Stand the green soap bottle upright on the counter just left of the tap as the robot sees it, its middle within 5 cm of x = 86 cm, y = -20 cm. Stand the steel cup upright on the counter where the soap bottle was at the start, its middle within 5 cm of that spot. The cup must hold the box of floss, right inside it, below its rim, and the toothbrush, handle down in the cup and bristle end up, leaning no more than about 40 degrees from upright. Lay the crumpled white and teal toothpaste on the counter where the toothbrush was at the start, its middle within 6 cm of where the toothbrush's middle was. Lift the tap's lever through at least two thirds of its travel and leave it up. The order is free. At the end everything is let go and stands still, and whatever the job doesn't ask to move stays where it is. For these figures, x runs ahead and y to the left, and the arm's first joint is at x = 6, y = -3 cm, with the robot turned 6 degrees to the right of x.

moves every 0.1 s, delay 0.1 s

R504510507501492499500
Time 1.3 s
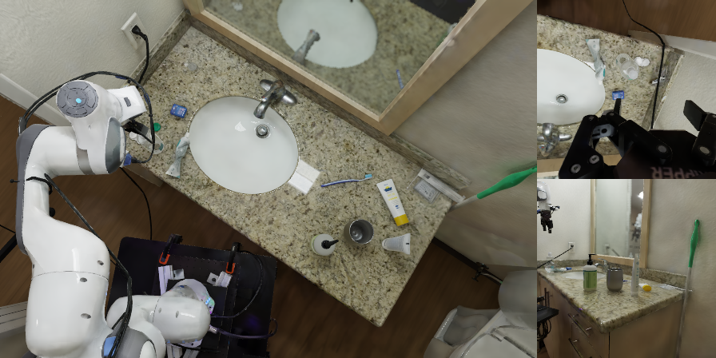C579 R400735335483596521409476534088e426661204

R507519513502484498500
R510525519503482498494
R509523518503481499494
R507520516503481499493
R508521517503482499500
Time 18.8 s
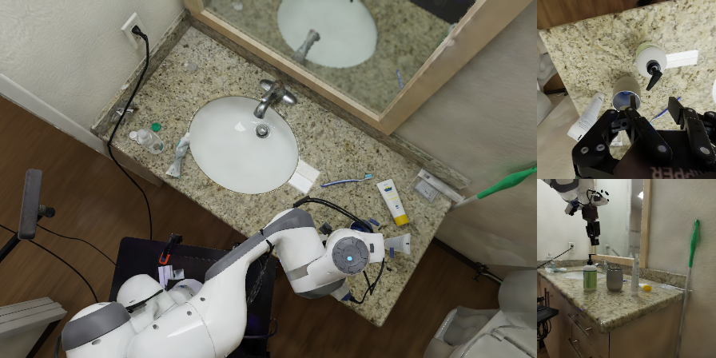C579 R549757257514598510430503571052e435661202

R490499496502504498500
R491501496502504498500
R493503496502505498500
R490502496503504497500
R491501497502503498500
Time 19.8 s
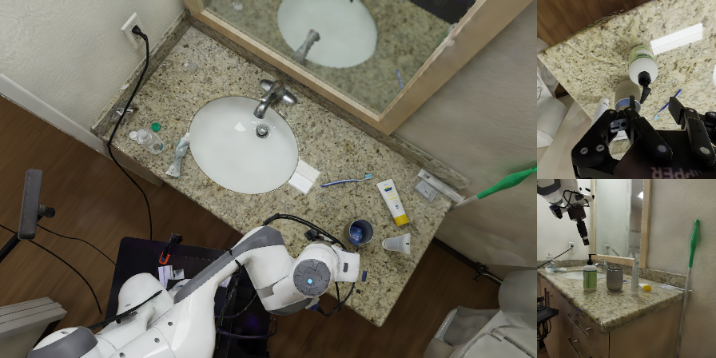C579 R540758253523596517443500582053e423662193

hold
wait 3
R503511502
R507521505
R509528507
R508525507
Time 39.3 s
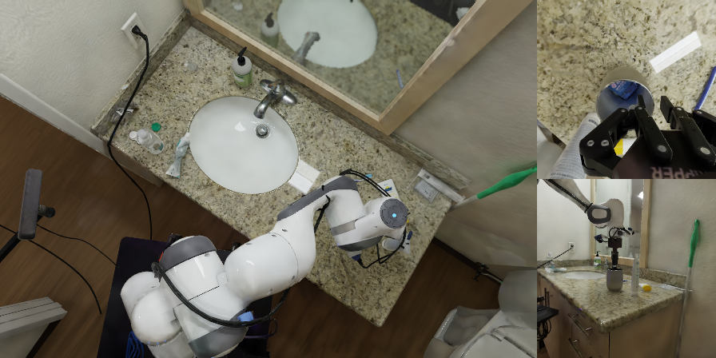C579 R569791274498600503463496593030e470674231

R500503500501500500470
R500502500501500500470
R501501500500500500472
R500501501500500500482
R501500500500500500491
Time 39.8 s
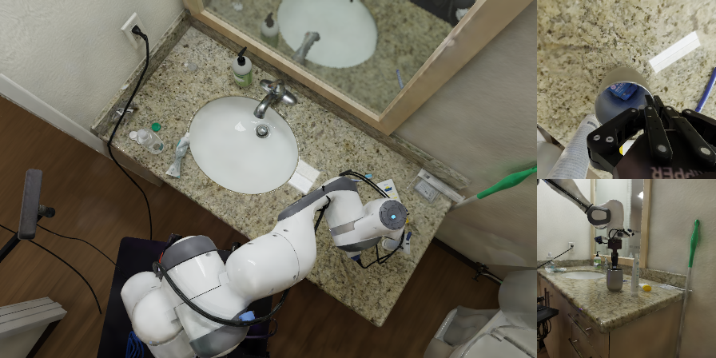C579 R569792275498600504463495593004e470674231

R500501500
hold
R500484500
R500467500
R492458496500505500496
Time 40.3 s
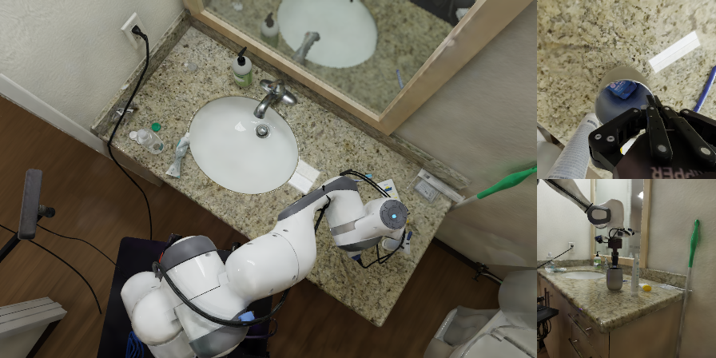C579 R569786275498600505463495593004e468673230

R483464492499510500496
R475489490499514500496
R471502490500517500496
R470510487500518499496
R470507487499518499496
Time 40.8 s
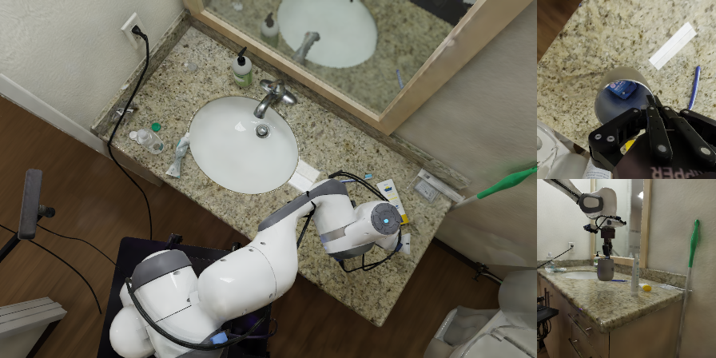C579 R557780270498600505490495599004e458667223

R471507490499516499496
R477508492500514499496
R484507493500510499496
R492508495500505499496
R497509498
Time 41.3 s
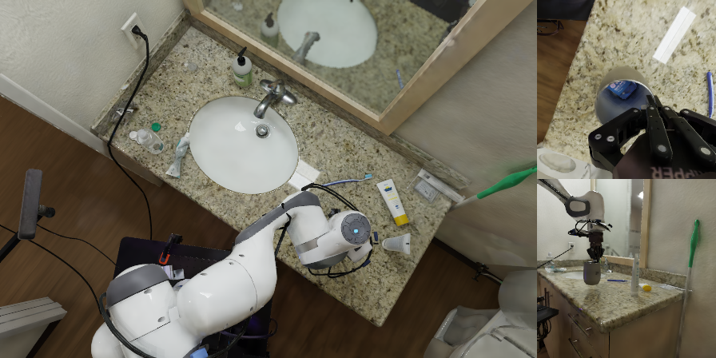C579 R546784266500600504512496599004e451664218

R498511499500502500496
R498509500
R499505501
R500504501
R500505500
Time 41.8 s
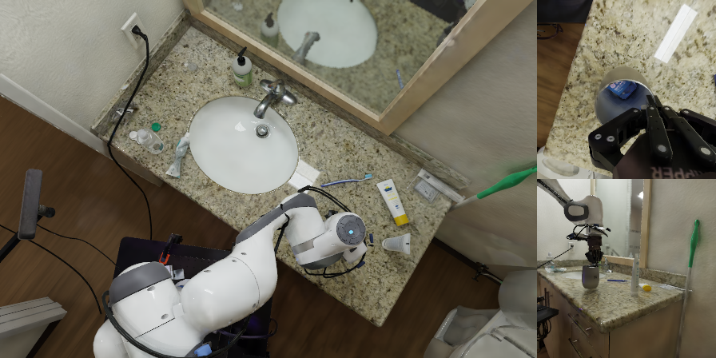C579 R545789265500600504514496599004e452664219

R500506501
R500505501
R501502501
hold
R501500500501500499522
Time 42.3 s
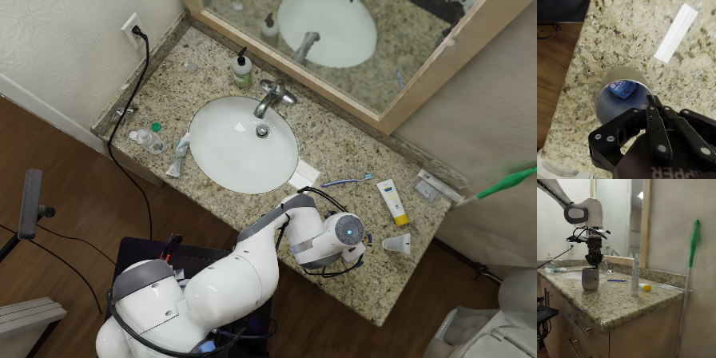C579 R545792265500600504514496599004e453665220

R500500500501500499522
R500500500500500500520
R499499500500500500511
hold
hold
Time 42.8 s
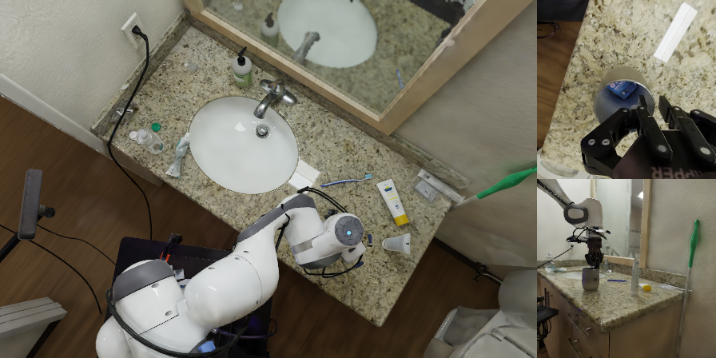C579 R546792265500600504514496599026e453664220

hold
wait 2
R500485500
R500469501
R506469508499499502500
R512482516499497503500
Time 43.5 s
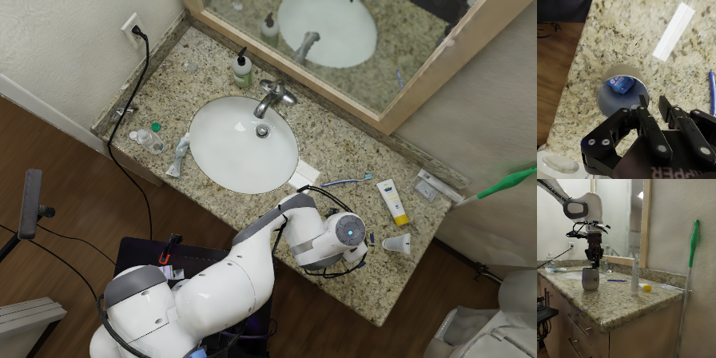C579 R546784266501600505514495599026e451664219

R519500524499496503500
R519505527499496503500
R519505526499496504505
R519505526499496504505
R519505525500496504506
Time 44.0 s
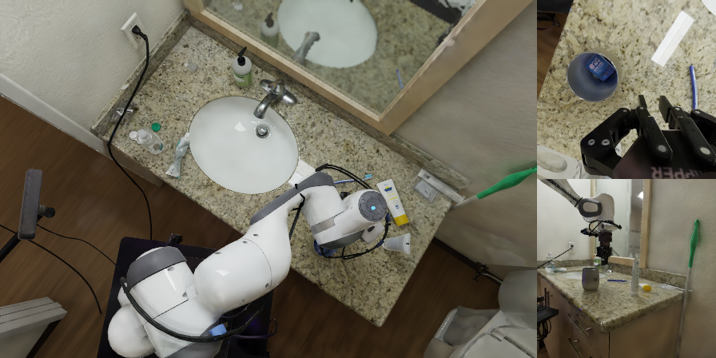C579 R555783279495600502506498600031e460669228

R518505526500496503500
R519505526500495503500
R519505526499495504500
R519505525499496504500
R520505526500496504500
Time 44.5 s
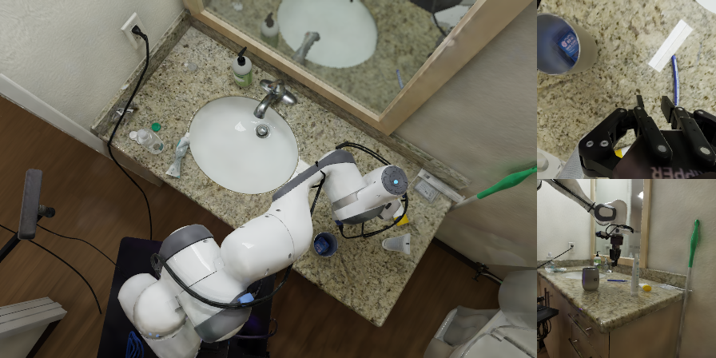C579 R564786291490600501499499600033e471678238

R519505526500496503505
R519505525499496504505
R517504523499496503506
R515504520500497503500
R512503515501498503500
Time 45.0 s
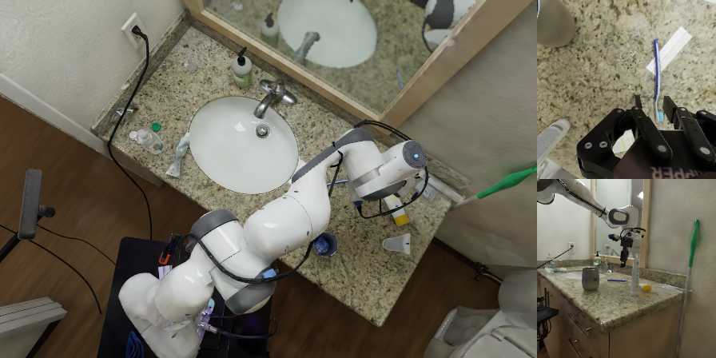C579 R573788304486599498491501600039e481691246

R507501508
R506501507500499501500
R505502508500498501500
R506503509
R506503506500499502500
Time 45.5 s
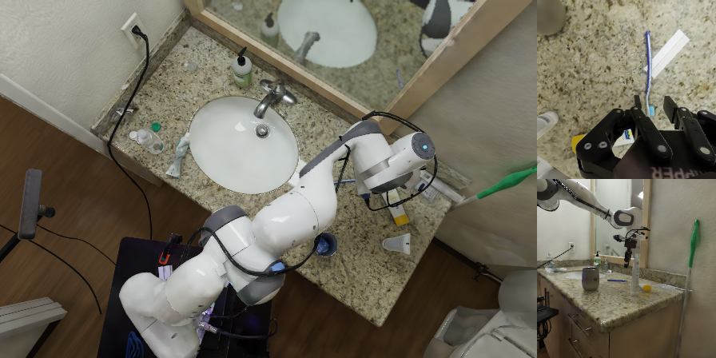C579 R577790310484599498488500599040e487700249

R505501505
R504500506500499501500
R504502506
R503502505500499501500
R503501502
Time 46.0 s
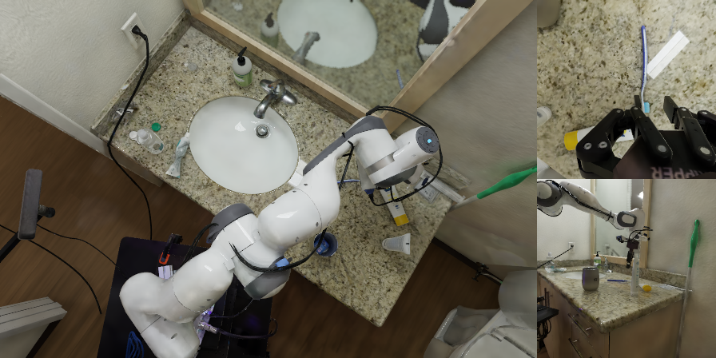C579 R578790313483598497487500599040e489705251

hold
hold
hold
hold
hold
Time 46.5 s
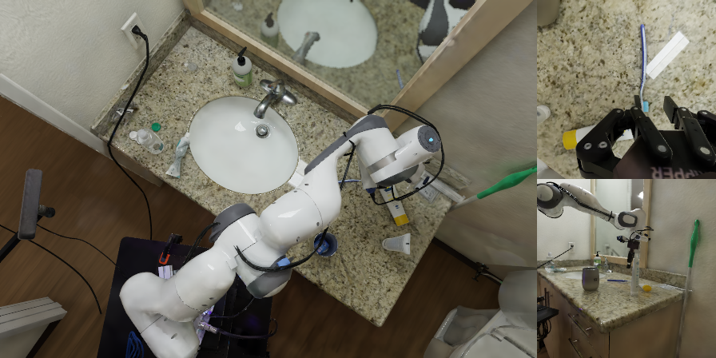C579 R579790313482598497487500599040e490708251

hold
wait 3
R494512499499501504500
R488524498499501507500
R487530499500502508494
R489525500500502506494
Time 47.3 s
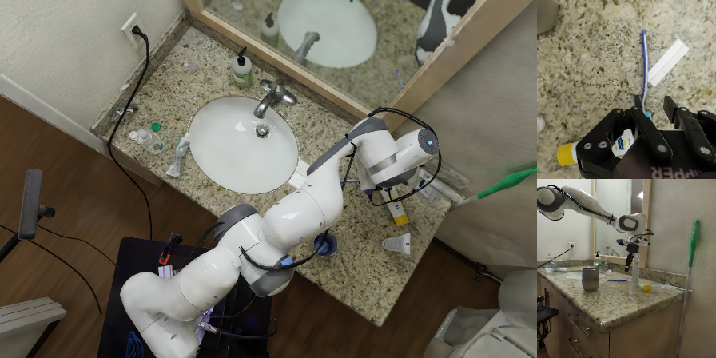C579 R575797312475597496488501599039e492711252

R492513501500501504500
R495512502500501503500
R496512501
R497514500500501502500
R498508501
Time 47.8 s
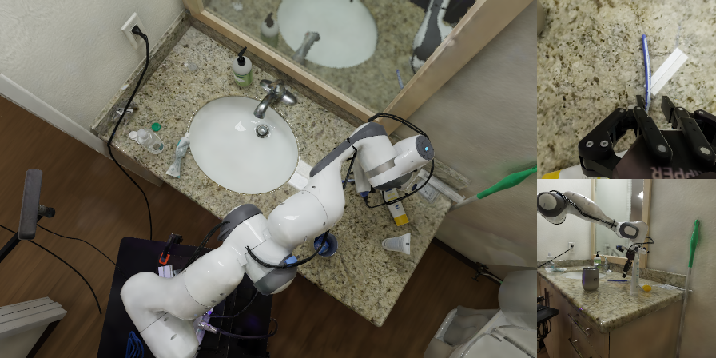C579 R572806311469595496490501599033e494716252

R499506501
R499505500
R499508501
R499508501
R500508501501500501500
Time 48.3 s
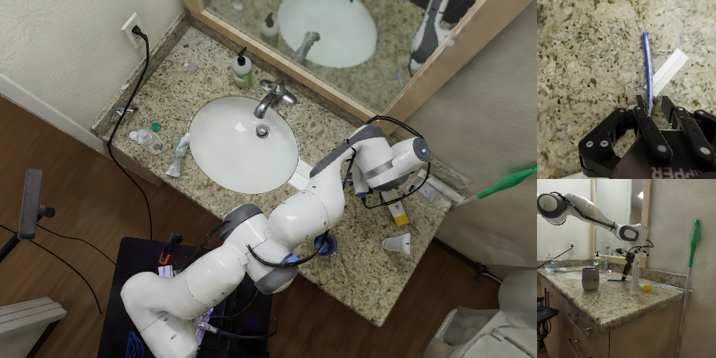C579 R571810311468595496490501599033e494717252

R500505501
R500503501500500501466
R499500501500500500466
R500500501500500500469
R500501500500501500479
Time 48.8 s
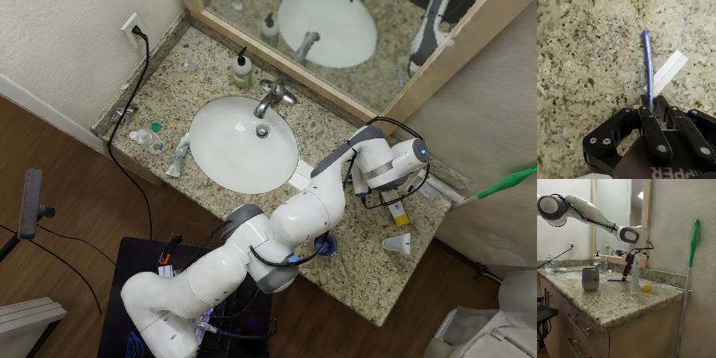C579 R571811312467594496489500599012e495719253

R500500500500500500488
R500500500500500500492
R500500500500500500492
R499485497499502499492
R498469494499503498492
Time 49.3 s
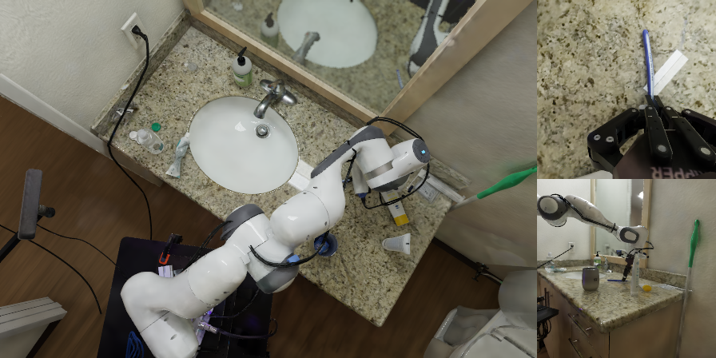C579 R571811311467594496490500600008e494716252

R494459482497507494492
R491463471495511490492
R488472466495512488492
R487473467495512489492
R490472466495513489492
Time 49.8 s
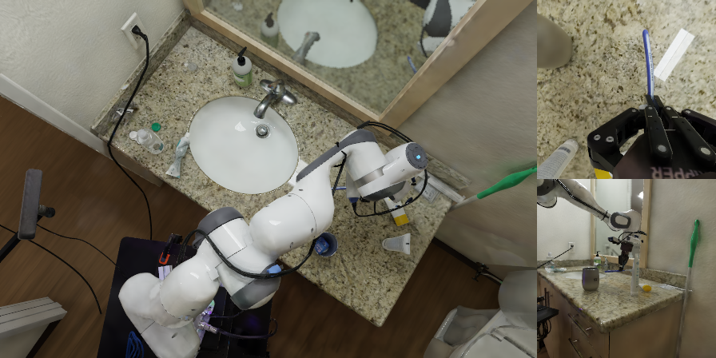C579 R568791298482598494511508599008e480690246

R491471466495513488492
R489471467495512488492
R489471467494512489492
R490471467494513489492
R491471467494513489492
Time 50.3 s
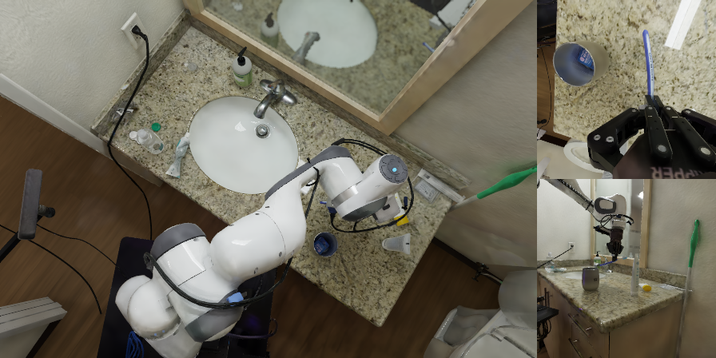C579 R565776282499599488535512593008e465674236

R490471467495512489492
R490471467495512488492
R491477468495512489492
R490483471495511490492
R492489472495511490492
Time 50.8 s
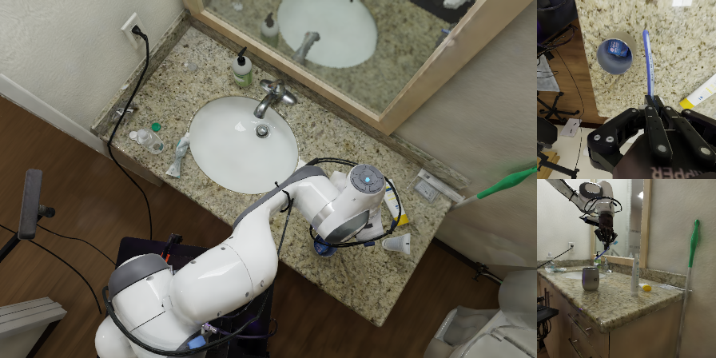C579 R560760264516596476560510580008e451664221

R492491471495511490492
R491496472495511490492
R493499476496509492492
R494501482497507493492
R498500490498503496492
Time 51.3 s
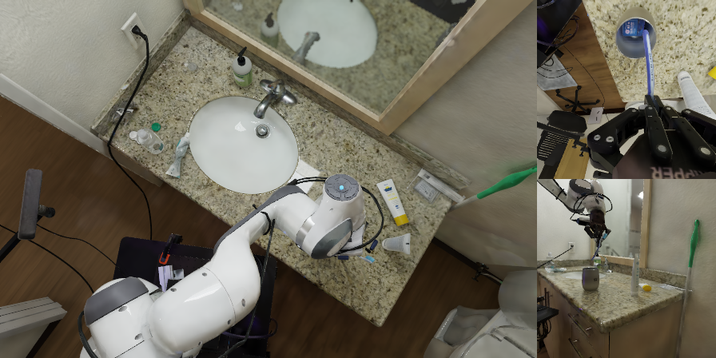C579 R557758252524591466574505567008e444662213

R498501492498502497492
R498501491499504497492
R497502490499504496492
R497501492499503497492
R498501493498502497492
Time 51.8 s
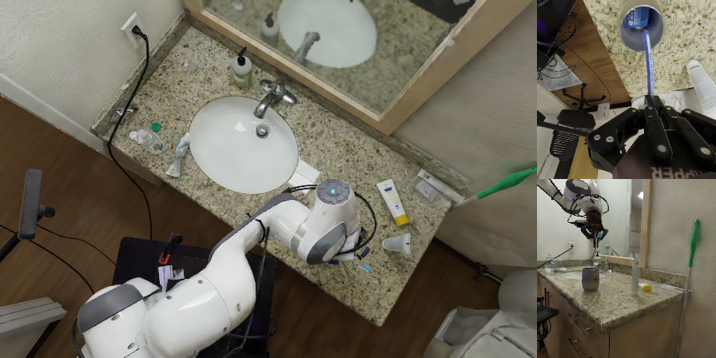C579 R556759247527589462579502562008e443661210

R498501493498502498492
R497501493499502497492
R498500494499502498492
R499500497
hold
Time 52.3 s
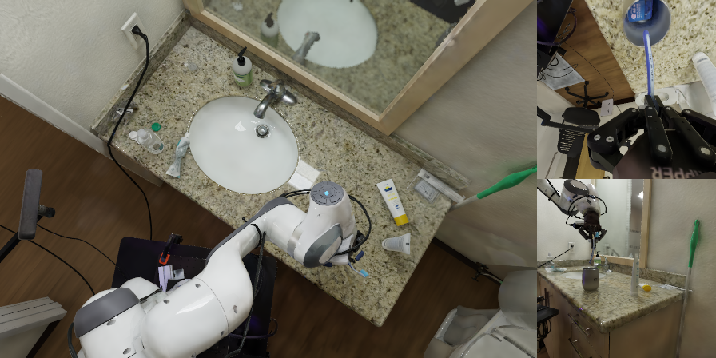C579 R555759243528587459581501558008e442661209

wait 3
R498511502498500498492
R496523505497500497492
R494531508496500496492
R496527508496500497492
R498515505497500498492
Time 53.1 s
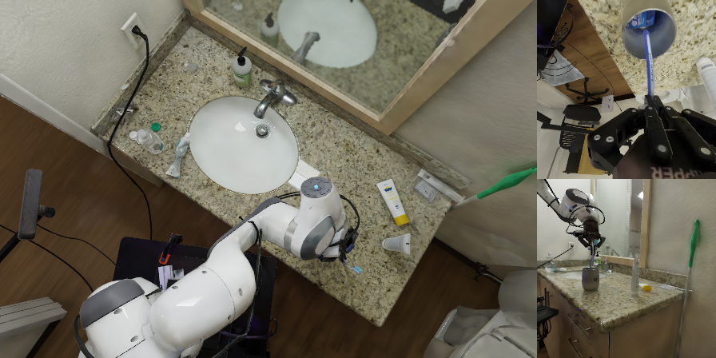C579 R553769246532583455581500558008e444662213

R498513504498500498492
R498513503
R497512503
R498509503
R498507502
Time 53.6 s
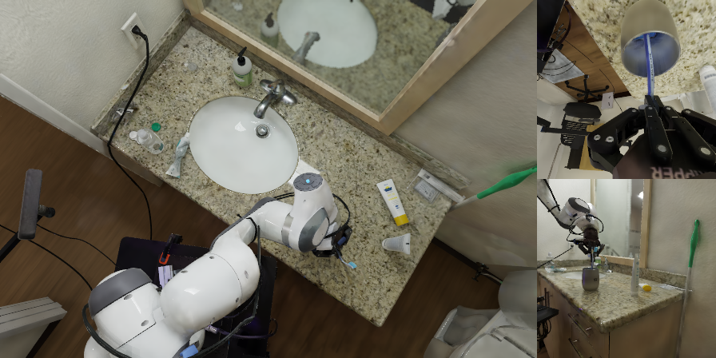C579 R552776247533581452581500558008e447662217

R498510502
R499509502
R499506502
R498506502
R498507502
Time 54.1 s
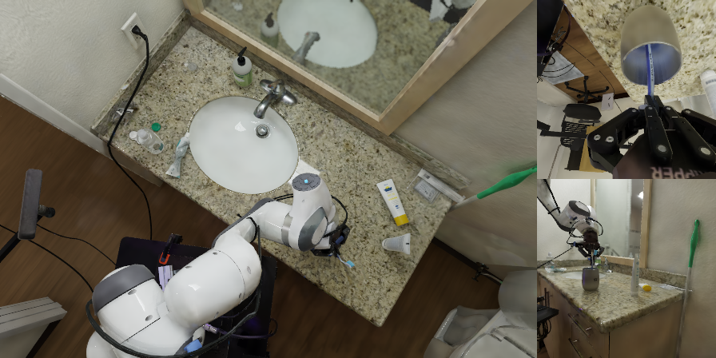C579 R551780248533581452581500558008e448663219

R499505502
R500502501
hold
R500501501499499499522
R500501501499499499522
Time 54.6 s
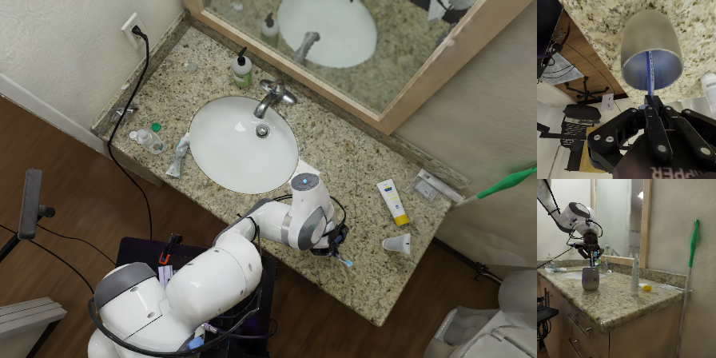C579 R551781249534581452581500558008e448663219

R499501500500500500521
R500500500500500500512
hold
hold
hold
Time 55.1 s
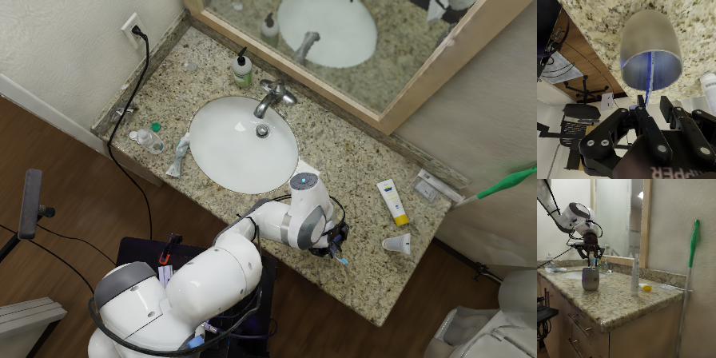C579 R550781249534581452581500559030e447663219

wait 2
R495486507
R490471514
R481467519500498502500
R478476520500496504500
R476492519500493505500
R474499519500490506500
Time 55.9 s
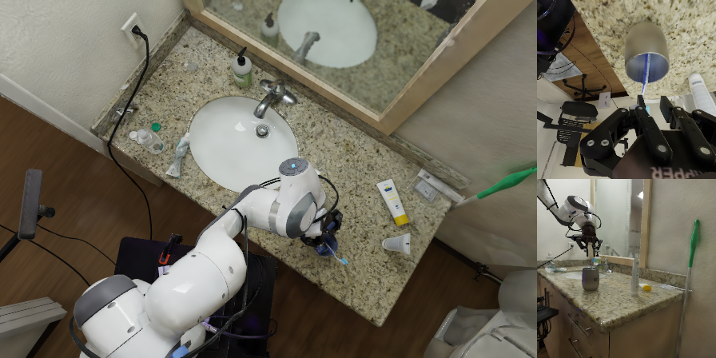C579 R542769258535582454577503564030e442661214

R472503518500489507500
R473503519500489507500
R473504520500489507505
R473504519500489507505
R473504518500489507506
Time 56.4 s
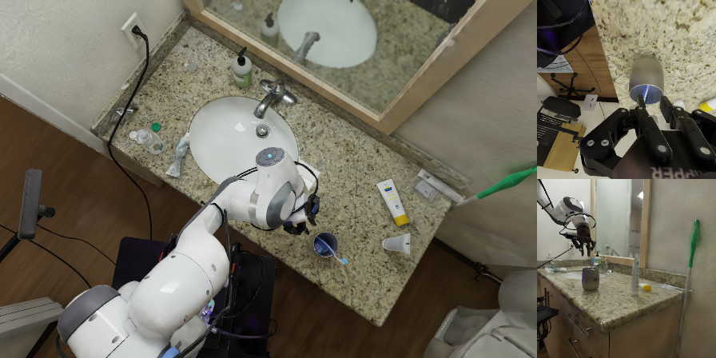C579 R529771268534585460562511578032e438661212

R473503519500489507500
R472504520500489507500
R473504519500490507500
R473504518500490507500
R473504519500489507500
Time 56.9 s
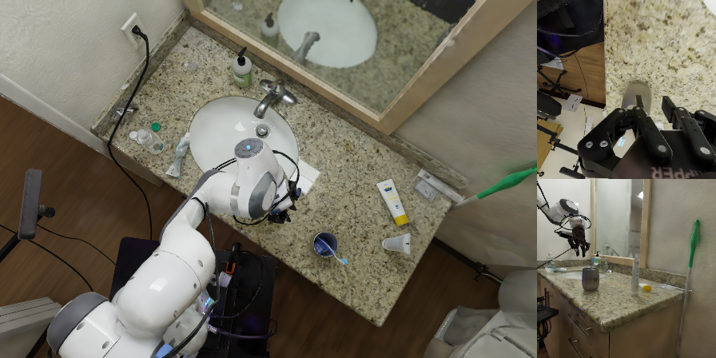C579 R514774279531589467540519590035e436661210

R472504520500489507505
R473504519500489507505
R474503519500489507505
R474504519501489506500
R473504520500489507500
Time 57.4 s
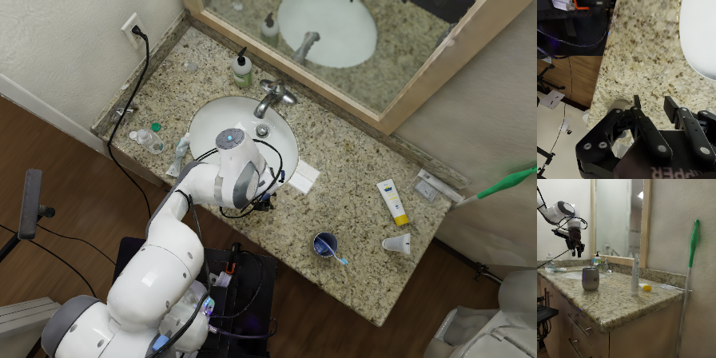C579 R499775289526593473517523596042e435661211

R472504519500489507500
R473504520500490507500
R474504520500489507500
R474504520499489507500
R474504521500489507500
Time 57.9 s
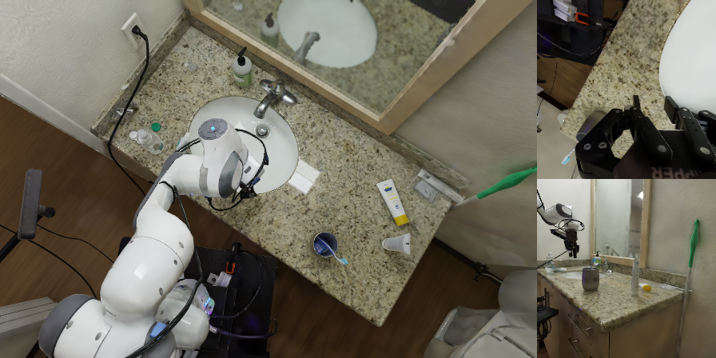C579 R485778299520595478494524597042e435661214

R473504520500489507505
R473504520500490507505
R473503520499490507505
R473504521499489507500
R474504520499489507500
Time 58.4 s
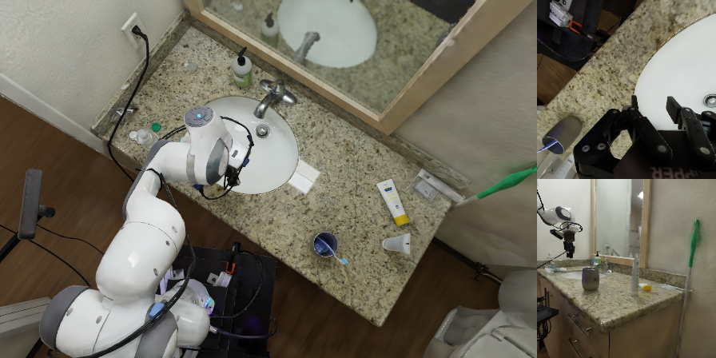C579 R471780310513597480471523593048e434661219

R474504520500489507500
R473503520500489507500
R473504520500489507500
R473504521500489507505
R474504521500489507505
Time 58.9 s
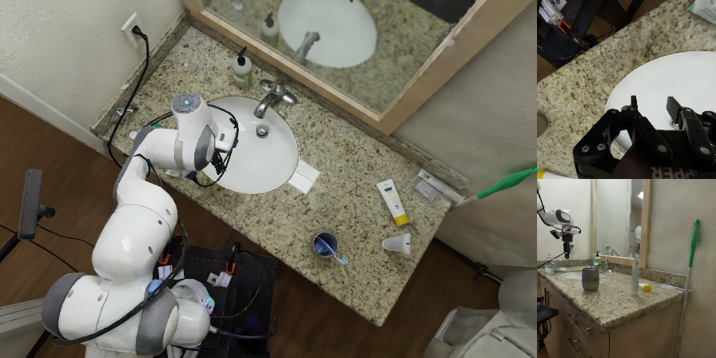C579 R458782319507598482451519585049e434662226

R473503521499489507505
R473503520499489507500
R473503520499489507500
R474503520500489507500
R473503520500489507500
